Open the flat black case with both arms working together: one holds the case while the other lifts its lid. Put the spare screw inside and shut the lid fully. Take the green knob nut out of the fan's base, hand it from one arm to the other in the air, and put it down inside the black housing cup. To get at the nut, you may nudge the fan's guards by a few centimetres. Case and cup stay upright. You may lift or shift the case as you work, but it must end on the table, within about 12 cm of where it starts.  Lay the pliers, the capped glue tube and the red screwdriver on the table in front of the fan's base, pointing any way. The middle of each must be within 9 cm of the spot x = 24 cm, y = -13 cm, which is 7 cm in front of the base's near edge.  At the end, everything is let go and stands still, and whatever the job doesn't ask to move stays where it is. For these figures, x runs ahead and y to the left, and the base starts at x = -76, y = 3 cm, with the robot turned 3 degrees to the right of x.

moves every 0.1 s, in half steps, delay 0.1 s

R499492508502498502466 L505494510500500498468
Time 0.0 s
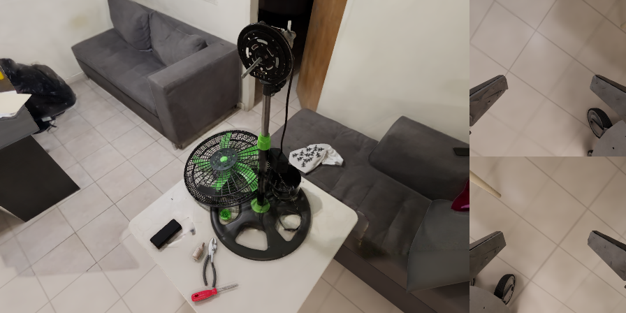C551 R588878194503594534600500491083e585783088 L369881197504594534599501487084e354778097 E500539

R495490511502496502466 L504488518500498498468
R497490512504496502486 L504488522502500498487
R495488513504496504500 L504488522e481502516
R495488511502496504500 L502486520e479502516
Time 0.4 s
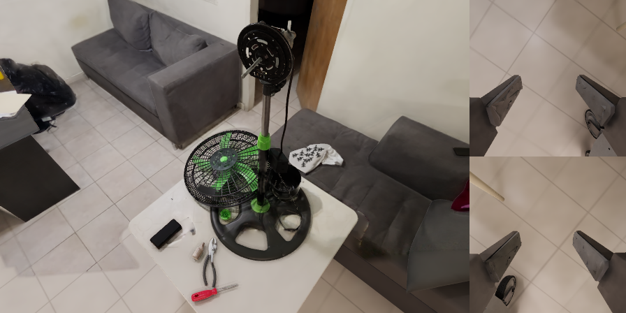C551 R588875197500593537600503493051e587783089 L372879201506594535599499486053e353779099 E500539

R495488513504496502500 L502486520500498498500
R497490512504496502500 L502488520
R497490512502496502500 L502488522502500498500
R495488513502496502500 L504486522
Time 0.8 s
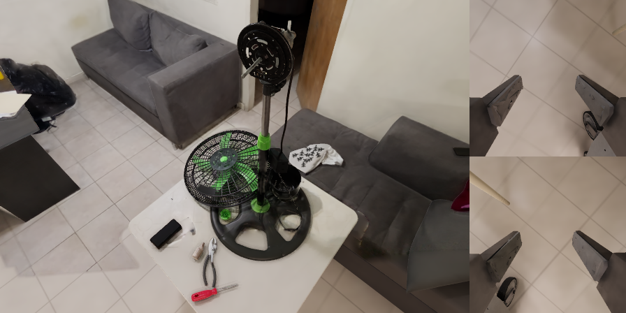C551 R588872201497592540600505496050e590783089 L374877206508593535599497486053e351780103 E500539

R493488513504496504500 L504486520500498496500
R495488513504496504500 L504486520
R497488510504496502500 L502488522502500498500
R497488510504496502500 L504488522
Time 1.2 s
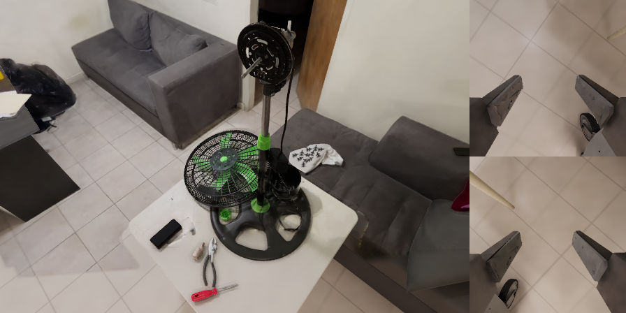C551 R587868205493590543600508499050e592783090 L376874211510593535599495486053e351781106 E500539

R495488511502496504500 L504486520500498498500
R495488513502496504500 L506486522e490502517
R495488513504496502500 L504488522502500498500e488502517
R489464529511490505500 L517466547503502494500
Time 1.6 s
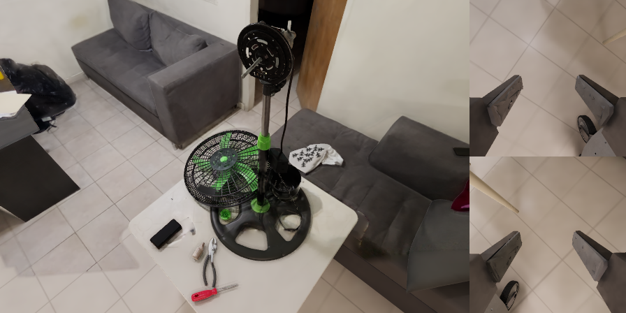C551 R586864208490588546599510503050e596783092 L378871216511593536599494485053e350782112 E500539

R483438548515484509500 L533446569503502490500
R481428550517482510500 L540436579503504490500
R483428548517482510500 L542432578503506490500
R480426542517482510500 L542428576503506492500
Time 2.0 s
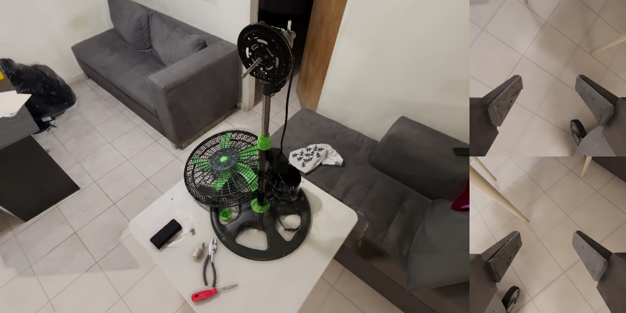C551 R582848219476581554597516518050e603783095 L388859231520591537597486481053e349785123 E500539

R480422540519482508500 L541426570501506492500
R475420533517480508500 L540420564501508492500
R472420527517480508500 L540416560503510492500
R474420525519480508500 L539414554501510492500
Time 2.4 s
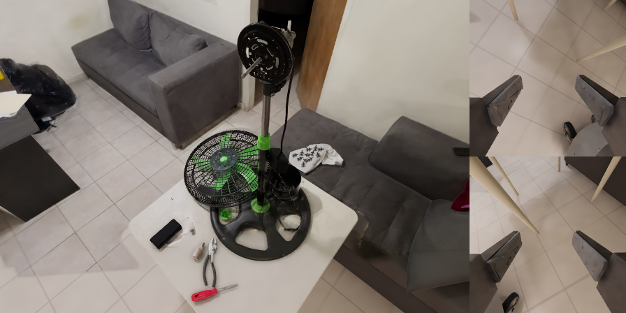C551 R577829227462570560592519535050e612781099 L398842245528589537595481474053e350786139 E500539

R474420523519480508500 L539412552501510492500
R471418515517480510500 L539406548503512494500
R469416509517478508500 L536404541502514496500
R470416505519478508500 L534400535502516496500
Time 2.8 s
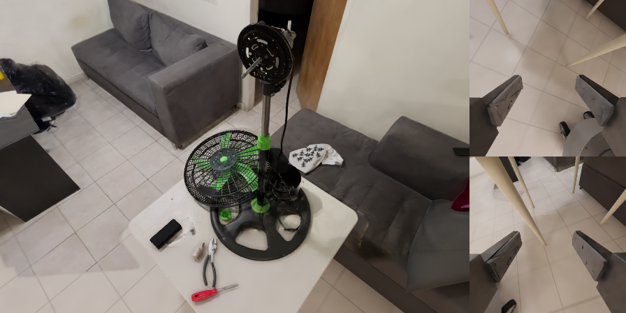C551 R570810231447558562583519553050e619779102 L407822255536587534591477465053e352785156 E500539

R470416503519480508500 L531398529502518498500
R470418497517480508500 L526396524502518500500
R469418491517478508500 L524392522502518500500
R473420487517478506500 L517388510502520504500
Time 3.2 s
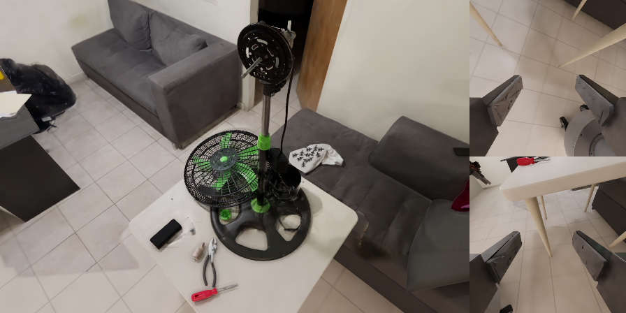C551 R562791230433546558571515569050e624777106 L414800260541587529584476452053e353780174 E500539

R472418483517478508500 L508388499503522508500
R472420479517478508500 L500388496505524510500
R472420477519478508500 L493388493505524512500
R473420470517478508500 L480392484506524516500
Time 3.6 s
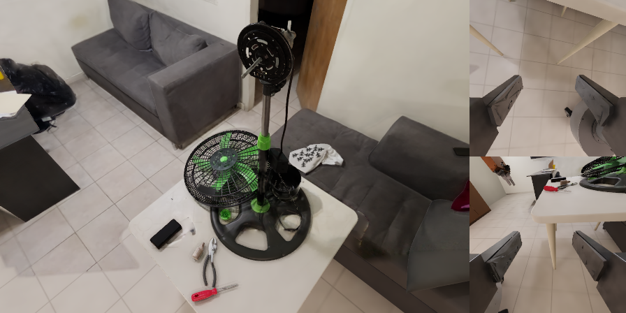C551 R556772225421534551556508582050e627776110 L415777258539589523576484437053e354771192 E500539

R477422466515478509500 L472394479506524520500
R476424464517478508500 L461396476506522522500
R476424462517480510500 L451400475506520524500
R488460481509490505500 L471444487505512514500e512466539
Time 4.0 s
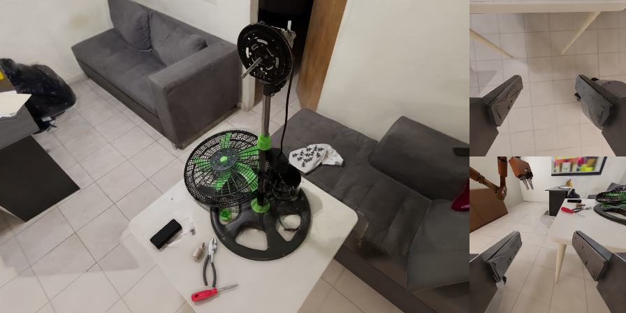C551 R550754216411522539541500591050e629775113 L407755253527594521564498423053e355761207 E500539

R498494498 L492486499e511496507
R500504502 L498502498
R500506504
R500506504
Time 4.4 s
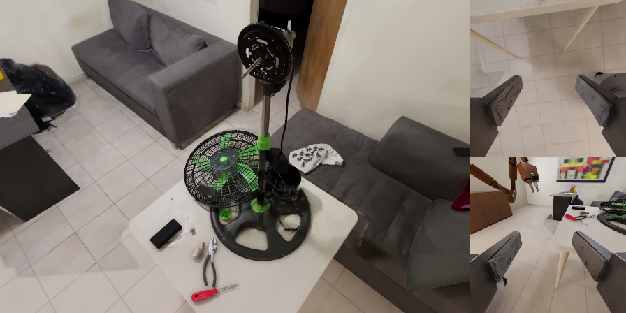C551 R550752215410521538539499592050e629775114 L407752253526594522563501422053e357757211 E500539

R500506502
R500504502
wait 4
E500608
E500608
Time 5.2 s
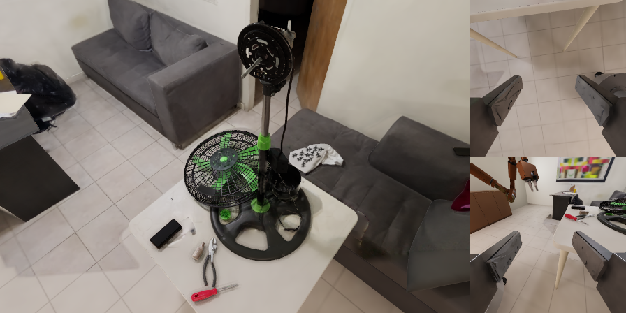C551 R550752216410521539539499592050e629775114 L406752253526594522563500422053e356758211 E500544

E500563
E500515
hold
B505499500
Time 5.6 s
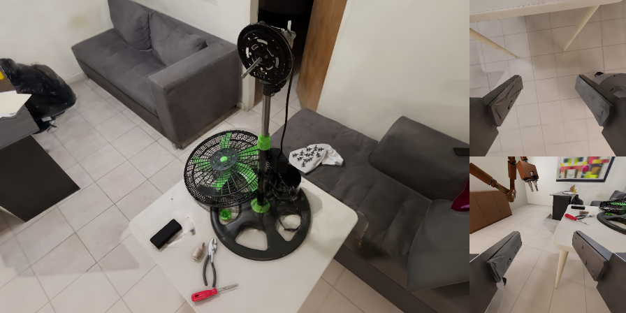C551 R550752216410521539539499592050e629775115 L406752253526594522563500422053e357758211 E500560

B510498500
B514497500
B518496500
B519496500
B519496500
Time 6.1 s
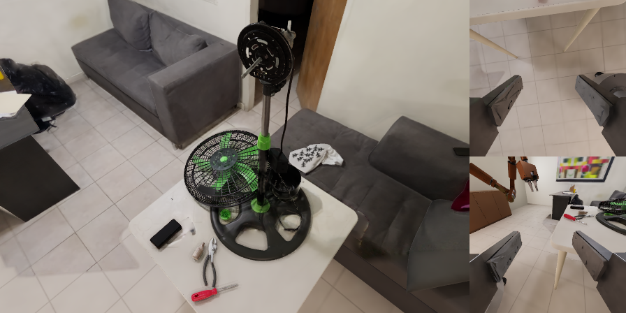C551 R551752219410521539539499592050e630775118 L407752256526594522563500422053e357758214 E500560

B519496500
B519496500
B519496500
B519495500
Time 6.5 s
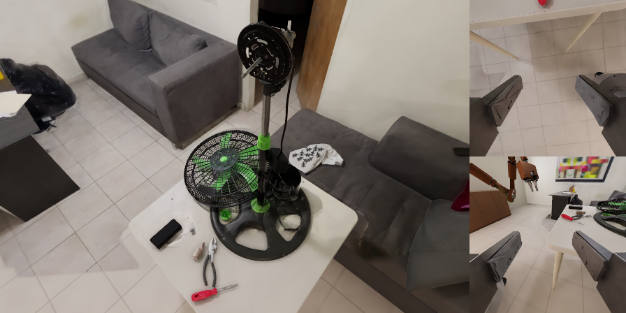C551 R552752224410521539539499592050e631775123 L409752261526594522563500422053e359758219 E500560

B519495500
B519495500
B519496500
B519496500
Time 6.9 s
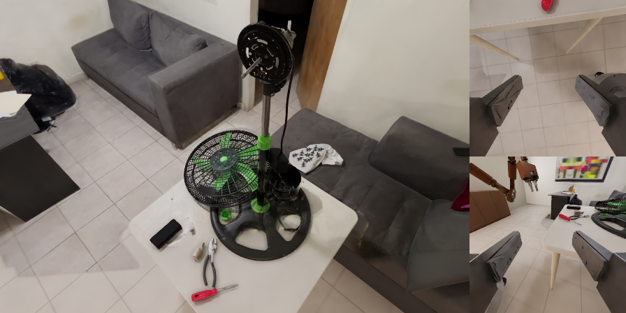C551 R554752229410521539539499592050e633775128 L410752266526594522563500422053e360758224 E500560

B519496500
B519496500
B519495500
B519495500
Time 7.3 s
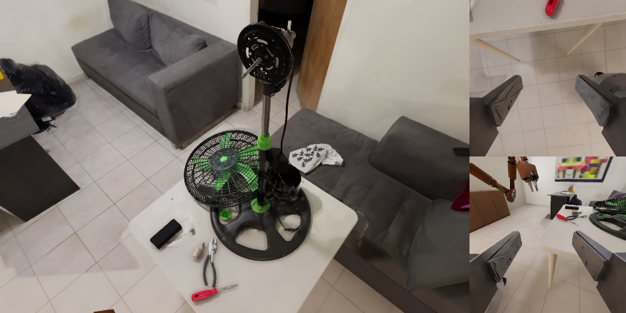C551 R555752234410521539539499592050e634775133 L411752271526594522563500422053e362758229 E500560

B519495500
B519496500
B519496500
B518496500
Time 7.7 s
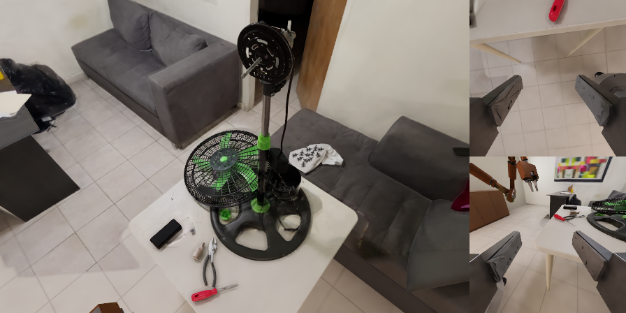C551 R557752239410521539539499592050e636775137 L413752276526594522563500422053e363758234 E500560

B518496500
B519495500
B519495500
B519495500
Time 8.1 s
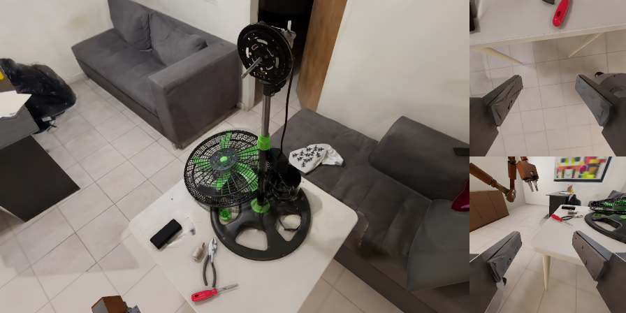C551 R558752244410521539539499592050e637775142 L414752281526594522563500422053e364758239 E500560

B519496500
B519496500
B519496500
B519496500
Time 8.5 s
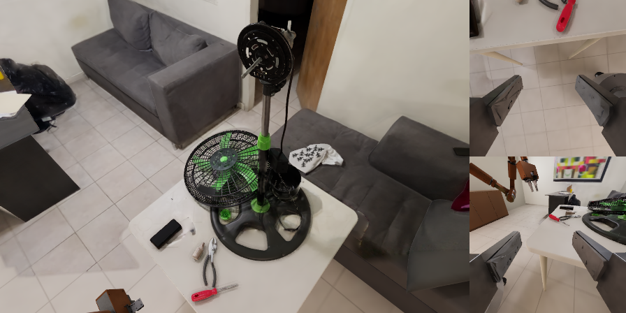C551 R559752249410521539539499592050e638775147 L416752286526594522563500422053e366758244 E500560

B519495500
B519495500
B519495500
B519496500
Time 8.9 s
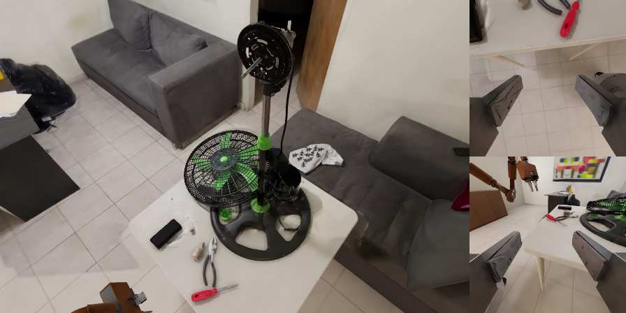C551 R561752254410521539539499592050e640775152 L417752291526594522563500422053e367758249 E500560

B519496500
B519496500
B519495500
B519495500
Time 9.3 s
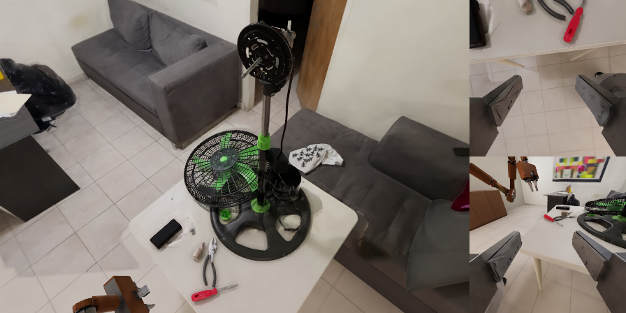C551 R562752259410521539539499592050e641775157 L419752296526594522563500422053e369758254 E500560

B519495500
B519496500
B519496500
B519496500
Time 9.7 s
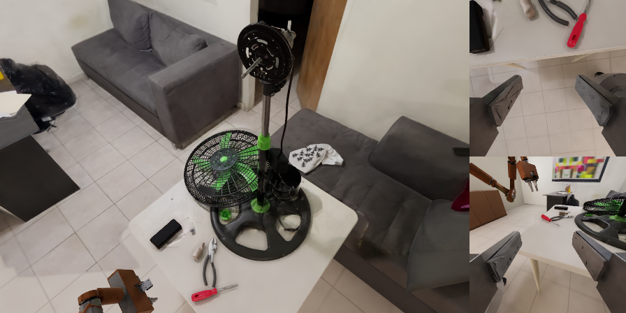C551 R564752264410521539539499592050e643775162 L420752301526594522563500422053e370758259 E500560

B519496500
B519495500
B519495500
B519495500
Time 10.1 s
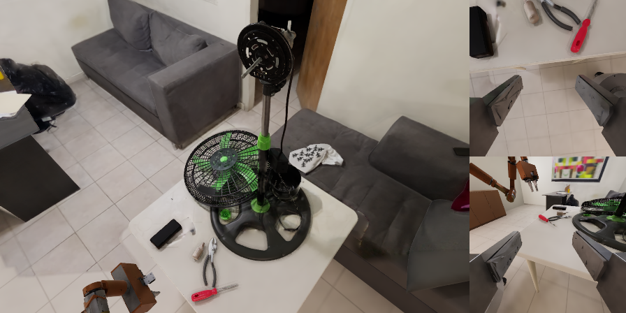C551 R565752269410521539539499592050e644775167 L421752306526594522563500422053e371758264 E500560

B519496500
B519496500
B519496500
B519496500
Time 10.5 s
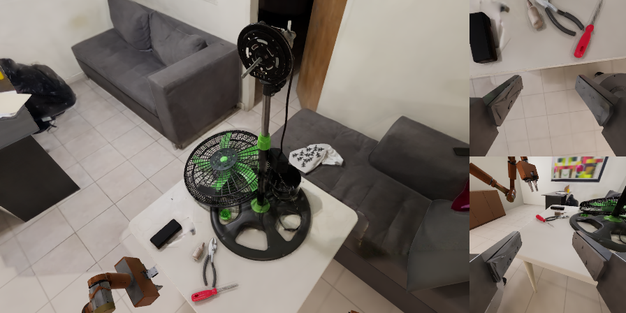C551 R566752274410521539539499592050e645775172 L423752310526594522563500422053e373758269 E500560

B519495500
B519495500
B519495500
B519496500
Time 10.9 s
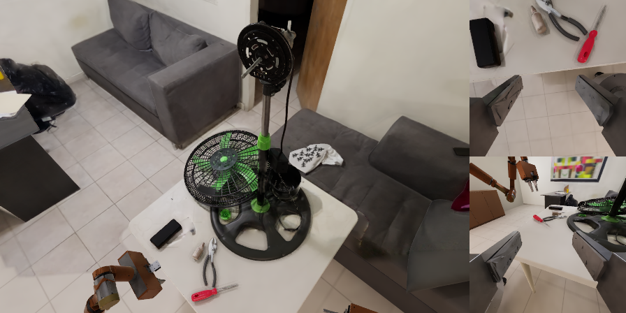C551 R568752278410521539539499592050e647775177 L424752315526594522563500422053e374758273 E500560

B519496500
B518496500
B518496500
B518495500
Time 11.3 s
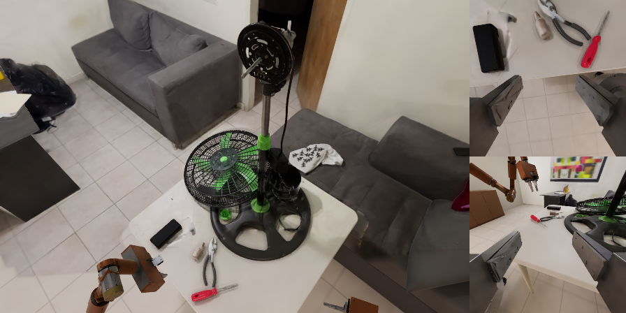C551 R569752283410521539539499592050e648775182 L426752320526594522563500422053e376758278 E500560

B519495500
B519495500
B519496500
B519496500
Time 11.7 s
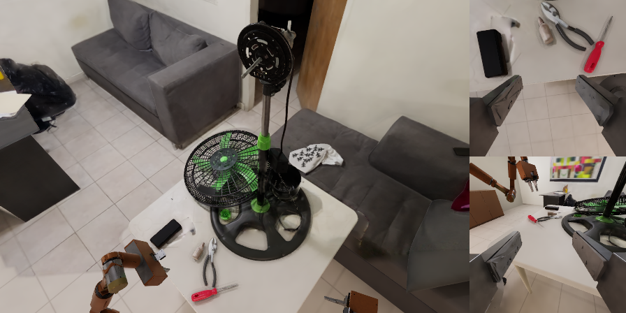C551 R571752288410521539539499592050e650775186 L427752325526594522563500422053e377758283 E500560

B519496500
B519496500
B519495500
B519495500
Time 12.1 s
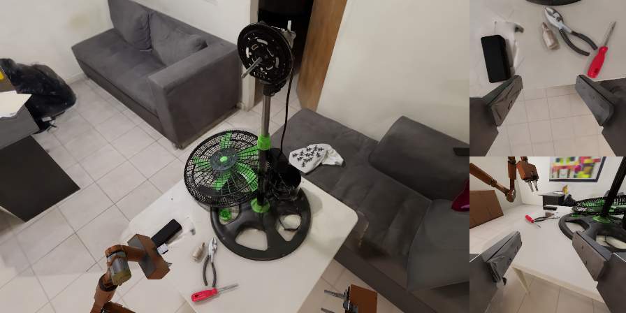C551 R572752293410521539539499592050e651775191 L428752330526594522563500422053e379758288 E500560

B519495500
B519496500
B519496500
B519496500
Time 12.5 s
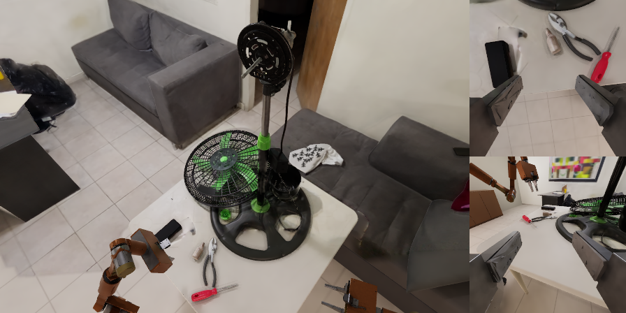C551 R574752298410521539539499592050e653775196 L430752335526594522563500422053e380758293 E500560

B519496500
B519495500
B519495500
B519495500
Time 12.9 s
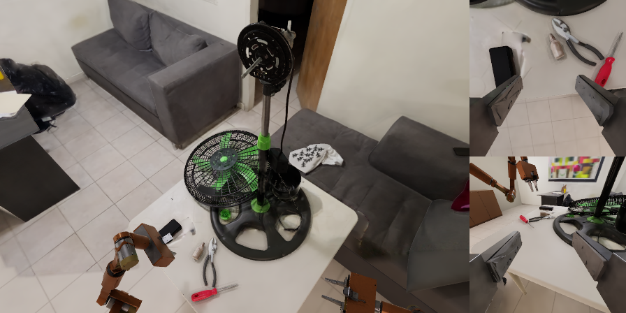C551 R575752303410521539539499592050e654775201 L431752340526594522563500422053e381758298 E500560

B519496500
B519496500
B519496500
B519495500
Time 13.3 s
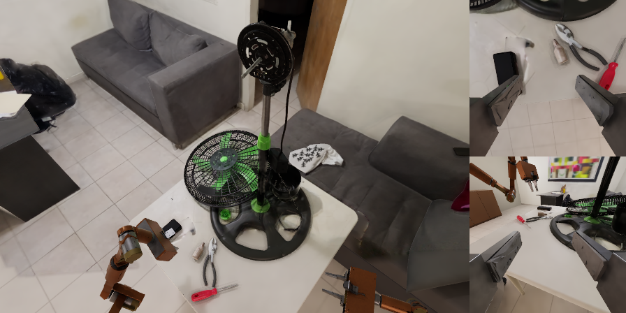C551 R576752308410521539539499592050e655775206 L433752345526594522563500422053e383758303 E500560

B519495500
B519495500
B519496500
B519496500
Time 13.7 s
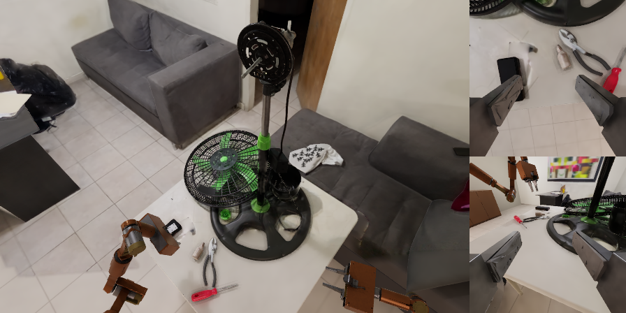C551 R578752313410521539539499592050e657775211 L434752350526594522563500422053e384758308 E500560

B519496500
B519496500
B514496500
B509497500
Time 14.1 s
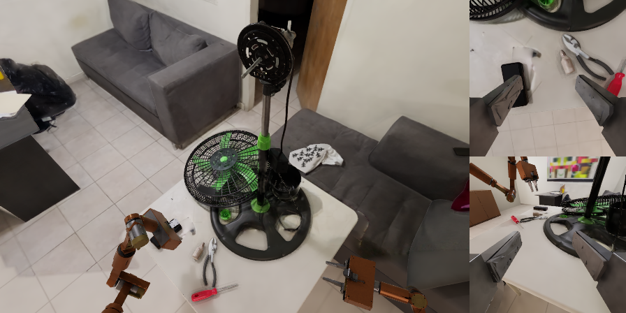C551 R579752318410521539539499592050e658775215 L436752355526594522563500422053e385758312 E500560

hold
hold
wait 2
L510518497496492502500e509508493
L533564489486474505500e530528475
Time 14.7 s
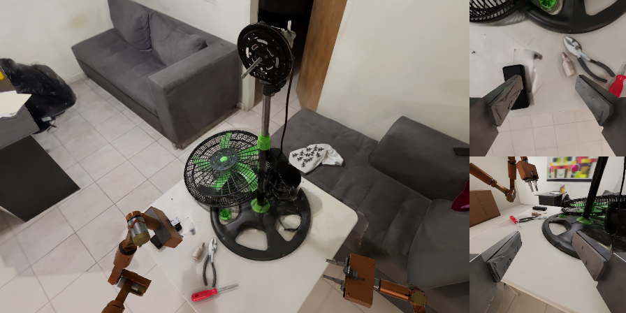C551 R579752319410521539539499592050e658775217 L436753355525594522565500424053e388760311 E500560

L558610474481458510500e550550451
L570630459481454514500e560558438
L562618454487458513500e556552436
L543578464493472511500e538536454
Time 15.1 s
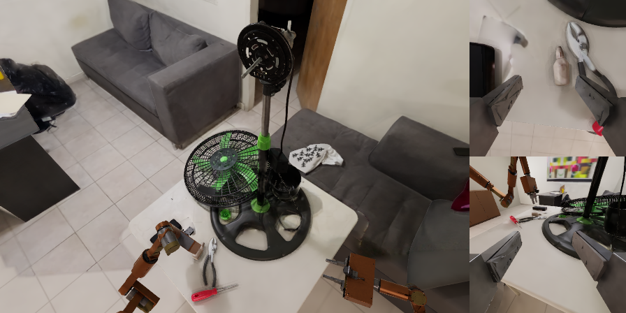C551 R579752319410521539539499592050e658775217 L449778348511598516586499450053e396767303 E500560

L518530482496492504500e516512482
L504506496
hold
hold
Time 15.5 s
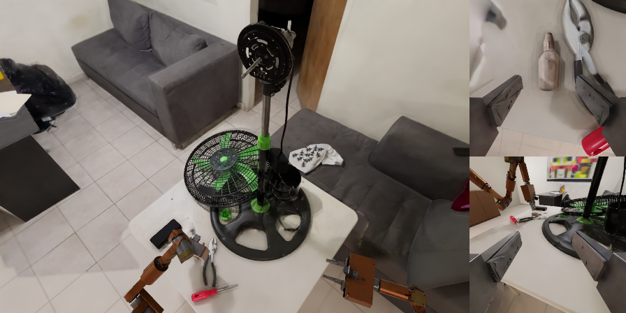C551 R579752319410521539539499592050e659775217 L451782346508599515588500453053e399771298 E500560

hold
L500524502e489508487
L498568504500506500500e467520467
L494578503500508500500e462522461
L496540500e480512480
L498510498
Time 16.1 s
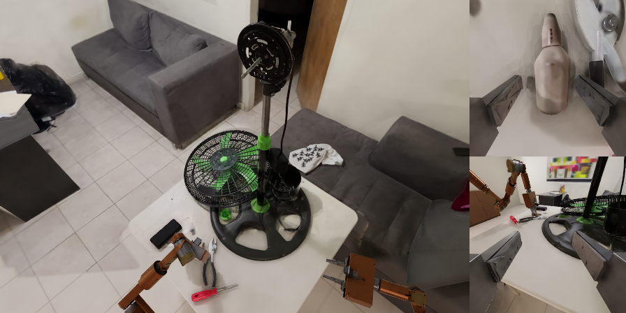C551 R580752319410521539539499592050e659775217 L451794347509599514587500450053e395774294 E500560

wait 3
L500502500
L500504500
L500506500
L500506500
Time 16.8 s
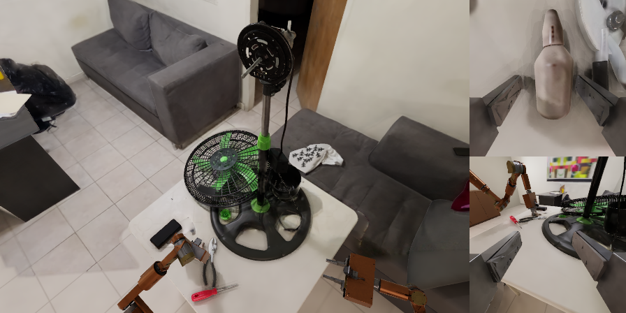C551 R580752319410521539539499592050e659775217 L451794347509598515587500450053e394774293 E500560

L500506498
L500506498
L500506500
L500504500
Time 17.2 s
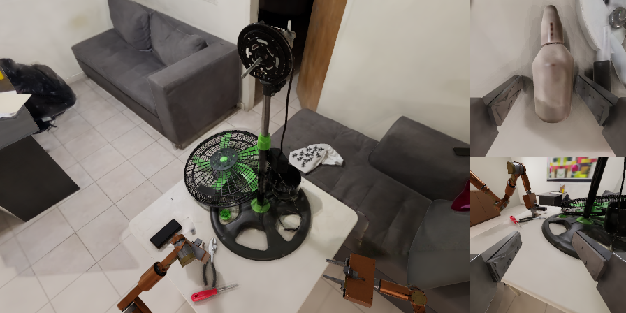C551 R580752319410521539539499592050e659775217 L451795347509598515587499450053e394774292 E500560

L500504500
L500506500
L500506500
L500500500
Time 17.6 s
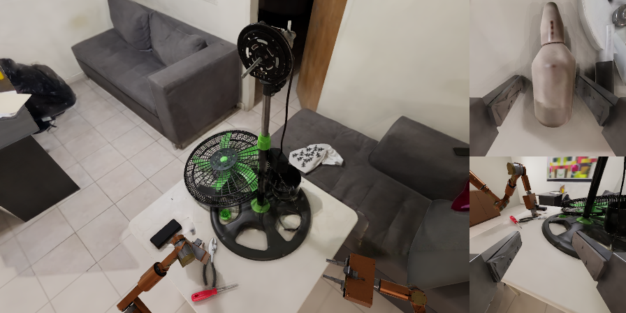C551 R579752319410521539539499592050e659775217 L451796347509598515587500450053e394775292 E500560

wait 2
L500498498
L500496498
hold
L500500500500500500494
L500500500500500500494
L500502500500500500488
L500500500500500500488
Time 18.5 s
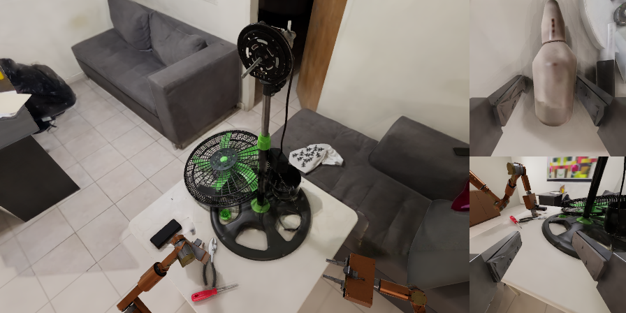C551 R579752319410521539539499592050e659775217 L451796347509598515587500450041e394775292 E500560

L500500498500500500488
L500500500500500500488
L500502500500500500488
L500500500500500500489
